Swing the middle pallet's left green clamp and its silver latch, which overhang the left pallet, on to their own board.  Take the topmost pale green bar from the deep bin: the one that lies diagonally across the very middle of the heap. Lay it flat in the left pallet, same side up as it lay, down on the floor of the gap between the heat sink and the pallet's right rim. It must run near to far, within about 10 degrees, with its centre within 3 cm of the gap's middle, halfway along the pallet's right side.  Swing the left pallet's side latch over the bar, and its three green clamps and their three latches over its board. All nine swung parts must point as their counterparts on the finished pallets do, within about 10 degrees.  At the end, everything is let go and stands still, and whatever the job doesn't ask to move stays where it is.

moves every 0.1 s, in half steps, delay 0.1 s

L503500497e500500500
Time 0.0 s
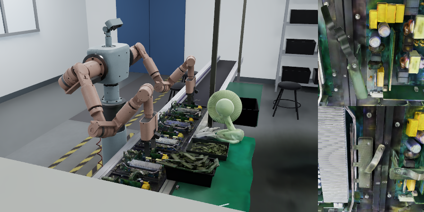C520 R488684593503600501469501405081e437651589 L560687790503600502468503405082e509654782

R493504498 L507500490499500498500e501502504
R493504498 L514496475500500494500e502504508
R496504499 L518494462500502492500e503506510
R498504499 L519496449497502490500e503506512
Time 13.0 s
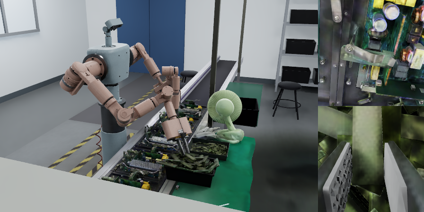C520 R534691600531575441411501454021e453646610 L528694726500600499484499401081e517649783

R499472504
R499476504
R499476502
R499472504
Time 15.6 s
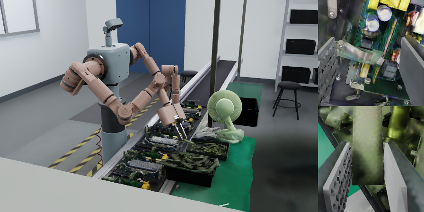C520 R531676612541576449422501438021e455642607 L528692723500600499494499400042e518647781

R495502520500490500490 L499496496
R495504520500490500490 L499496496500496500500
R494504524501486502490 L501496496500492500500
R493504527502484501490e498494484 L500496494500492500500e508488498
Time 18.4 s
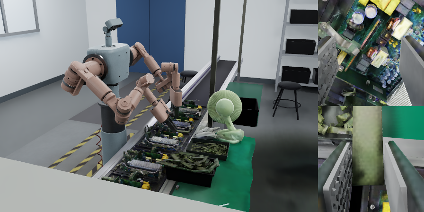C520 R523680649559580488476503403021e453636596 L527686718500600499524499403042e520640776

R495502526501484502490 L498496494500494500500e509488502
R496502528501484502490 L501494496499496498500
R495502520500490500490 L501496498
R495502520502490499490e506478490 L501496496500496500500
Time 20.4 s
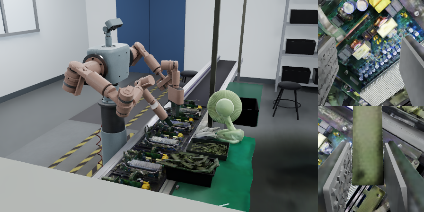C520 R517682675555581520525507404021e456625591 L527682713501600499546499411042e522634773

R498502523500486500490 L500496494500494500500
R497502526502488499490 L501496496500494500500
R496502528502488501490 L499496496500494500500
R496502530501486502490e510484506 L499496496500494500500e508488500
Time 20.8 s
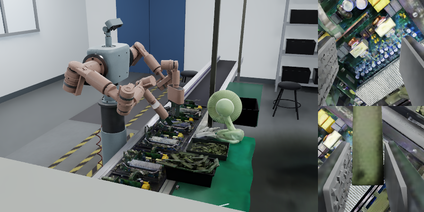C520 R517682681553581526535507407021e457622591 L527681712501600499550499413042e521633772

R496502530501486502490e510482506 L500496494500494500500e509486502
R499502525500488500490 L501494496
R499502525502490501490 L501496498500494500500
R499502525502488501490 L499496496500494500500
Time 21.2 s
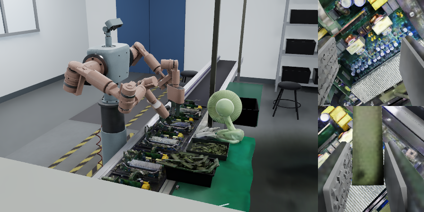C520 R516683686549581531544508410021e459620593 L527680711501600499554499416042e522632771

R501502525502488501490 L499496496500494500500
R500502521501490502490e508486506 L499496496
R499500519500492500490e510484506 L501498496500496500500
R501498518500492500490 L501498496
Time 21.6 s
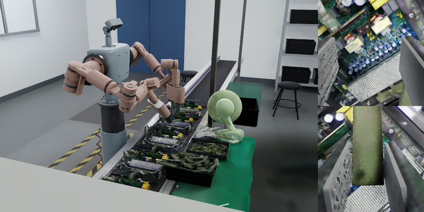C520 R516683691545582536551509414021e460620594 L527679711501600499557499418042e522631771

R501500516500492500490 L499496498500496500500e507488502
R500502515502494499490 L499496498e509488504
R500502515502494501490 L501498498500498500500
R499502513501494502490 L499498498500496500500
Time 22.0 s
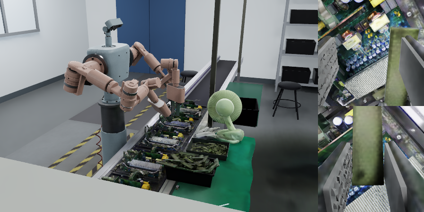C520 R516683694544581538556509417021e461619595 L526679710501600499559499419042e522630770

R499500511500496500490 L499498498
R501500510500496500490 L499498498500498500500
R500500508500494500490e504488501
R500502508e504488501 L499500498500498500500
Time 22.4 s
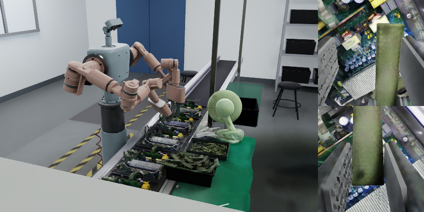C520 R516683697542581540559510420021e461619596 L527679710501600499560499420042e522629770

R502500506500496500490 L499498498
R500500506 L499498498500498500500
R500500506
R500500506501498502490 L499498498500496500500e507492502
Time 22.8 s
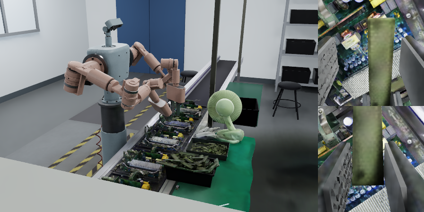C520 R516683698541581541561510421021e462617596 L527678710501600499561499421042e522629770

R499500504 Le507490502
R501502504500498500490
R502500506 L502500499
R499500504502496499490
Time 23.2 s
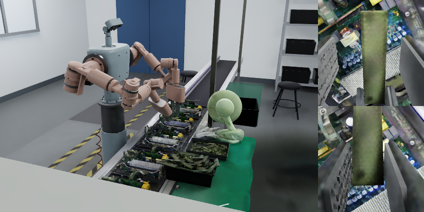C520 R516683699540582542562510422021e462617597 L526678709501600499562499422042e523628770

R499500504 L499498498500496500500
R501502504e504490501
R502502506501498502490e505488505
R501500504 L499500498
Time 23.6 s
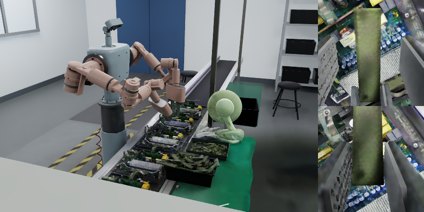C520 R516684700539581543563511423021e462617597 L526678709501600499563499423042e523628770

R501500504 L499498498
hold
hold
hold
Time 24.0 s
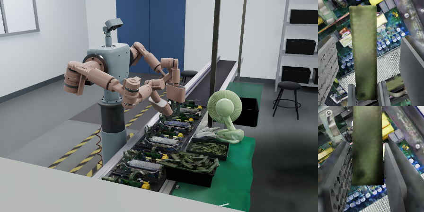C520 R516684701538581544564511424021e463616598 L527678709501600499564499423042e523628770

hold
L493510496500498500494
L486518494500496500494
L483522492
L483522492
L486524494
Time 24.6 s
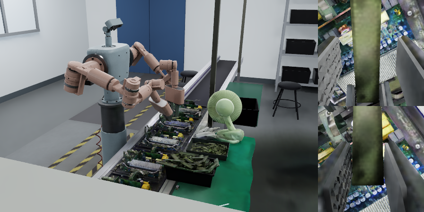C520 R516684701538581544564511424021e463616598 L524681708501600500565499424037e522630769

L490526493
L495520495
L498508499500498500473
L498500501500498500473
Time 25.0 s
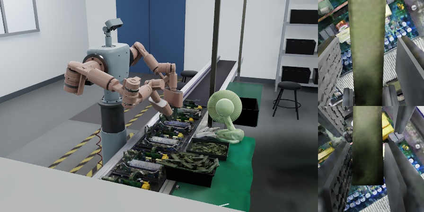C520 R516684701538581544564511424021e463616598 L523685707501600499565499424029e520632769

L500500500500500500488
L500500500500500500489
L500500500500500500489
hold
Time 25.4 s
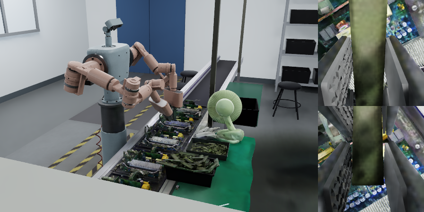C520 R516684701538581544564511424021e463616598 L523685707501600499566499424021e520632769

hold
R500500500500498500519
R498498501500498500519
R499500498500500500509
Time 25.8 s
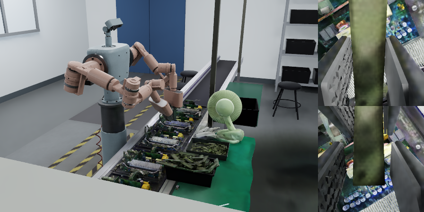C520 R516683701538581544564511424034e463616598 L523685707501600499566499425021e520632769

hold
hold
hold
R495490497
R492480494
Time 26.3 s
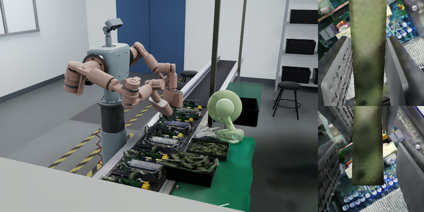C520 R516683701538581544564511424039e463616597 L523685707501600499566499425021e520632769

R491478490
R492480492
R492482492
R494484493
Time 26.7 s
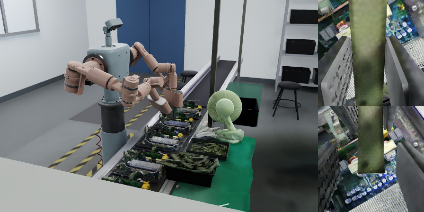C520 R514679699538581544564511424039e462613595 L523685707501600499566499425021e520632769

R496488495
R496488495e503480495
R495488495e502478493
R495490495
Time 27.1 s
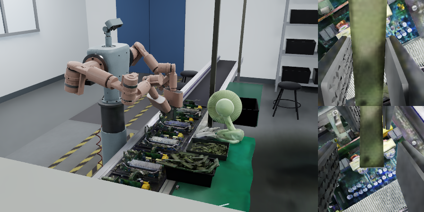C520 R513677698538581544564511424039e462611594 L523685707501600499566499425021e520632769

R496490495 Le493506496
R496490495 Le493506496
R497492497
R498492499
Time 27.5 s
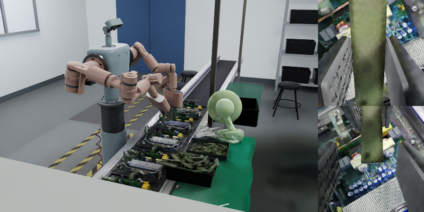C520 R512675697538581544564511424039e462608593 L523685707501600499566499424021e519633769

R497494497
R497494497
R497494497e501480498
R498494499e501478498
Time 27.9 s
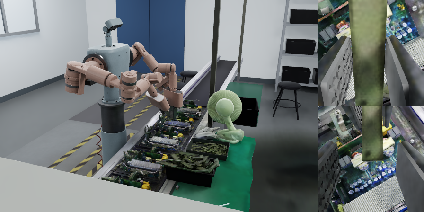C520 R511674697538581544564511424039e462608593 L523685707501600499566499425022e519633769

R499496498
R499496498
R498496499
R498496499
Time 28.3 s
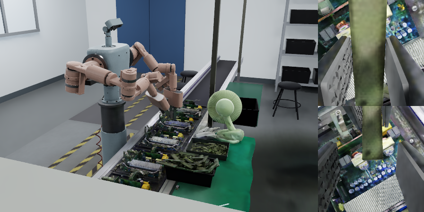C520 R511673697538581544564511424039e462605592 L523685707501600499566499425022e519633769

R498496499
R498494499e501482498
R497494497e501480498
R499496496
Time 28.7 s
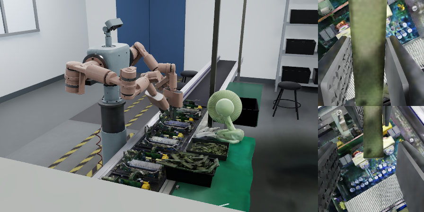C520 R511672696538581544564511424039e462603592 L523685707501600499566499425022e519633769

R499496498
hold
hold
hold
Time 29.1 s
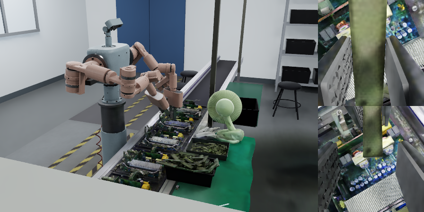C520 R510671696538581544564511424039e462602591 L523685707501600499566499425022e519633769

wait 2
L501502502500502500490e500502500
L502506508500508500490e500508506
L504512515500516500490e500516515
L507518523498522501490e500524521
L509522531499526502490e500530529
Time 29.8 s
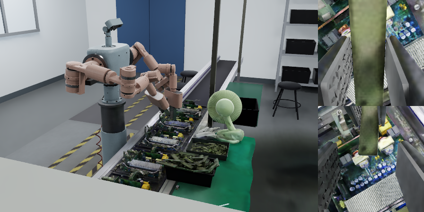C520 R510671696538581544564511424039e462602591 L523687708501600499558499419022e519635770

L511528538501532502490e499534532
L510530543500536500490e496538537
L510534549500538500490e496542543
L511534553498542501490e493544548
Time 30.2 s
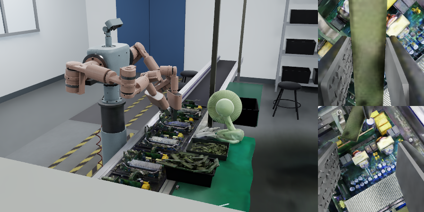C520 R510671696538581544564511424039e462602591 L525691715500600499539499408022e519641776

L510534557498542501490e491544548
L509534560500540500490e489542549
L508534558502540499490e488538547
L506530559502538499490e486536547
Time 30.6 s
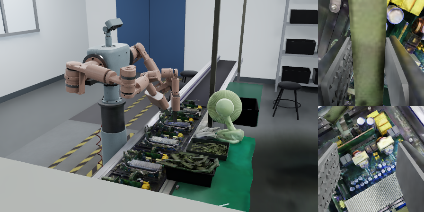C520 R510671696538581544564511424039e462602591 L527698727500600498503498400021e517651787

L506526557500536500490e486534546
L505524553500532500490e485530544
L503522547501526498490e488524537
L501516539501522498490e490518530
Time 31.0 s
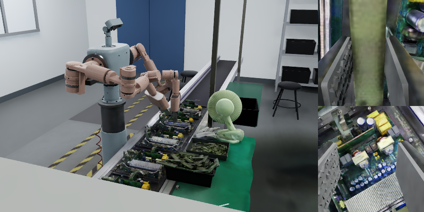C520 R510671696538581544564511424039e462602591 L528703737500600498477498403021e514657795

L500512529502518499490e491514521
L501508516500510500490e495508512
L500504506e498502507
hold
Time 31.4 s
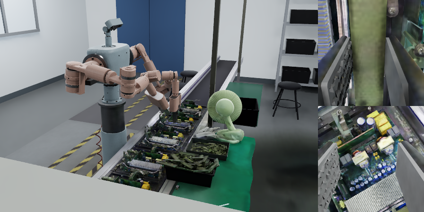C520 R510671696538581544564511424039e462602591 L528705742501600499467499406021e513660799

hold
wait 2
L501512502
L501524502
L501530502
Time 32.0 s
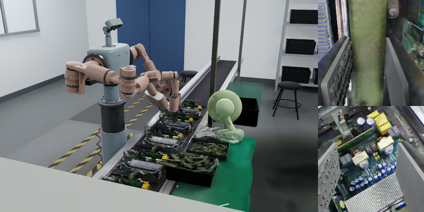C520 R510671696538581544564511424039e462602591 L528707742501600498466498406021e512660800

L501530502
L498522501e485512498
L498522501e482514497
L498528501
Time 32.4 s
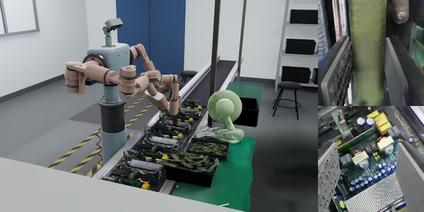C520 R510671696538581544564511424039e462602591 L529712743501600499466499406021e510663802

L501530502
L501522502
L501522502
L500526500e482512497
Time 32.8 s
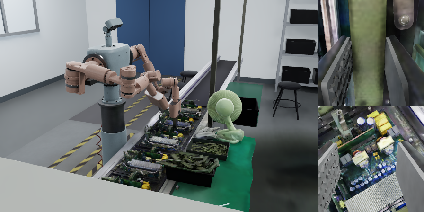C520 R510671696538581544564511424039e462602591 L529716742501600498467498406021e508664803

L498516501502500499514e484510496
L496506499501498502506
hold
hold
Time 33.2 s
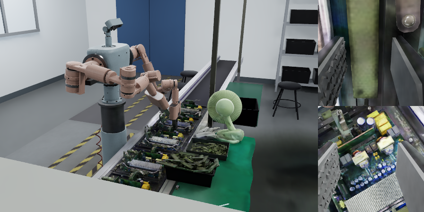C520 R510671696538581544564511424039e462602591 L528720742500600498466499406029e506666803

hold
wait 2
L502488499
L502476499
L502470499
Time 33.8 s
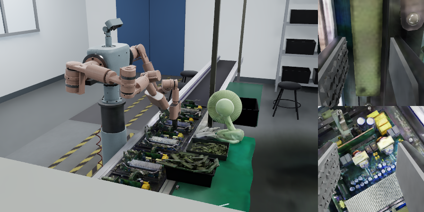C520 R510671696538581544564511424039e462602591 L528719743500600499467499406027e506666802

L502480499
L505482496
L511476495
L512472492
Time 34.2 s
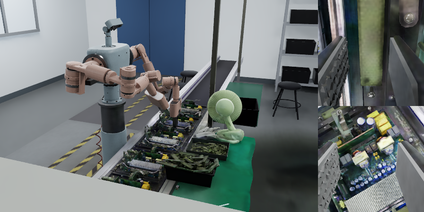C520 R510671696538581544564511424039e462602591 L529715743500600500467500406027e508664801

L512474492e507490481
L510478493
L512476492
L512474492
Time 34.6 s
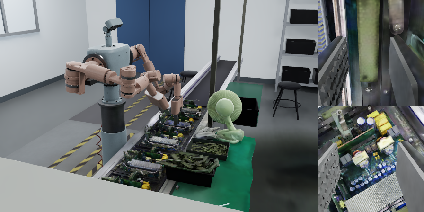C520 R510671696538581544564511424039e462602591 L531709742500600499467499406027e510662798

L512474492
L507486496
L503496497
hold
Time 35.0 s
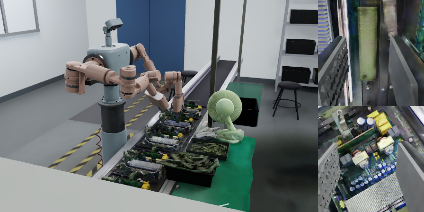C520 R510671696538581544564511424039e462602591 L533705741500600499467499406027e512659796

hold
hold
L503504489500500500472
L509506479500500500472
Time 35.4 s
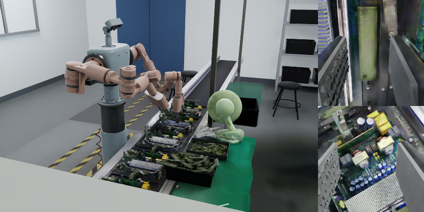C520 R510671696538581544564511424039e462602591 L533706740500600499467499406016e512659795

L511506474499500498494
L510504483
L507504481
L510506476
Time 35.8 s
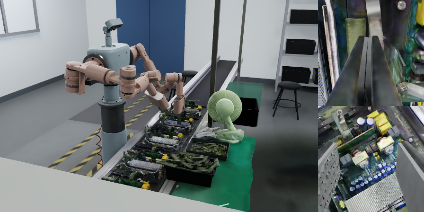C520 R510671696538581544564511424039e462602591 L535707736501600499467499406000e513658793

L511508474e516482489
L509506479e517482493
L509512487
L507520490
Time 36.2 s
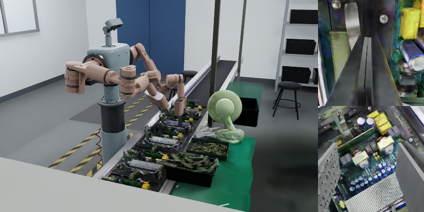C520 R510671696538581544564511424039e462602591 L537708731501600498467499406000e514656791

L505526488
L504522491
L501522496
L500526500
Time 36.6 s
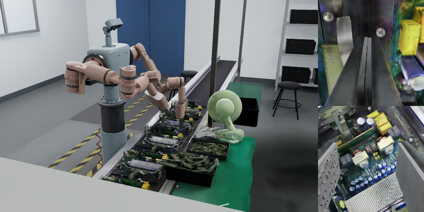C520 R510671696538581544564511424039e462602591 L538713729501600499467499406000e514656791

L501530502
L501520502
L509508510
L518502518
